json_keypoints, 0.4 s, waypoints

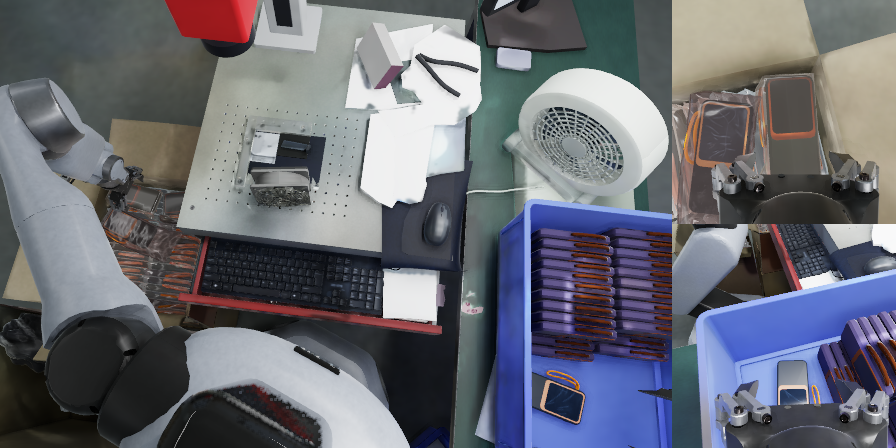R 263 -489 189, -6 57 -82, 99 11 0, 86. L 246 683 -195, 4 17 -98, 99 15 6, 83. Camera 128 -16 937, 26 13 -96, 46 -89 0
{"right": {"points": [270.1, -557.6, 288.0, 210.0, -495.0, 189.4, 315.9, -483.8, 189.5]}, "left": {"points": [241.1, 662.3, -76.7, 296.7, 690.2, -191.6, 195.0, 675.2, -198.2]}}

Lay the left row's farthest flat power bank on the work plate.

{"right": {"points": [270.8, -556.8, 287.8, 210.1, -494.3, 189.4, 316.6, -483.0, 189.1]}, "left": {"points": [245.1, 671.2, -118.8, 300.7, 701.0, -233.2, 199.6, 682.5, -240.7]}}
